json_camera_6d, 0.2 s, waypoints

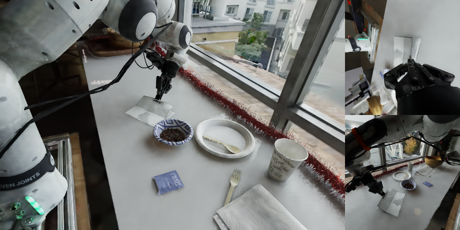R -64 -81 908, -37 93 -5, 35 19 92, 8. Camera 498, 4 -82 -57
{"arm": {"position": [-0.064, -0.081, 0.908], "rotation": [-0.859, -0.320, 0.399, 0.353, 0.194, 0.915], "gripper": 0.008}}

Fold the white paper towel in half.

{"arm": {"position": [-0.064, -0.082, 0.914], "rotation": [-0.862, -0.321, 0.392, 0.344, 0.197, 0.918], "gripper": 0.000}}
